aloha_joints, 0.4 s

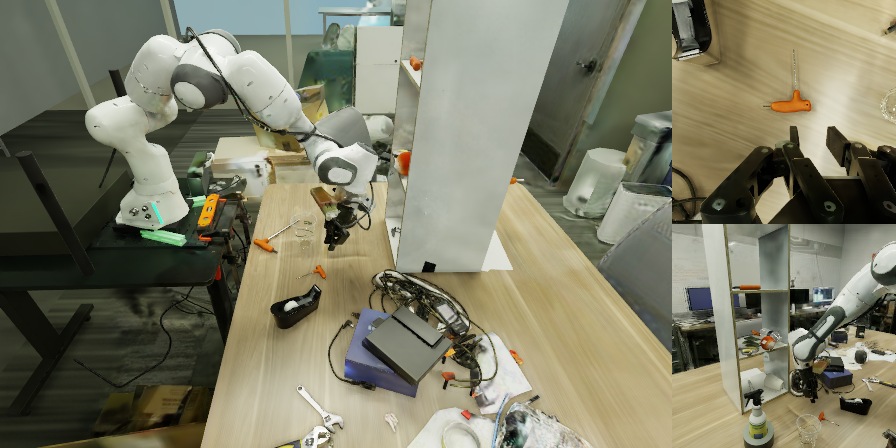R joints -29 49 26 -102 -34 124 -7, 548 -77 107, -31 -12 -94, -39 92 1, 30. Camera 579 -1000 872, -1 80 -59, 100 1 0
[-0.502, 0.855, 0.447, -1.783, -0.587, 2.162, -0.115, 0.37]

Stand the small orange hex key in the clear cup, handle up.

[-0.487, 0.873, 0.432, -1.751, -0.595, 2.116, -0.124, 0.38]
